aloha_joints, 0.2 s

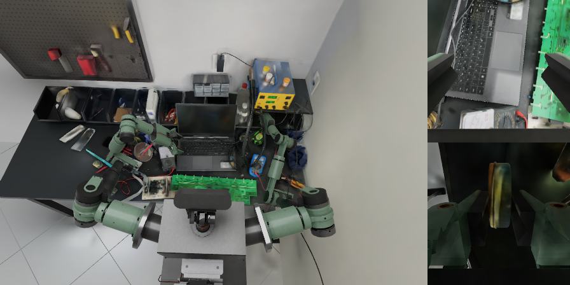R joints 125 -100 -56 -87 8 60 64, 729 -328 94, 86 12 -50, -49 -7 -87, 19. L joints 33 81 -71 -118 -66 112 -4, 405 141 226, 12 -58 -81, -98 -18 -1, 73. Camera -185 -22 1294, 50 0 -87, 3 -100 2
[0.569, 1.419, -1.244, -2.056, -1.155, 1.954, -0.078, 0.97, 2.187, -1.742, -0.978, -1.526, 0.140, 1.039, 1.112, 0.25]

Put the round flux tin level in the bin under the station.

[0.567, 1.420, -1.242, -2.051, -1.150, 1.952, -0.076, 1.00, 2.229, -1.712, -0.983, -1.364, 0.150, 0.922, 1.102, 0.00]
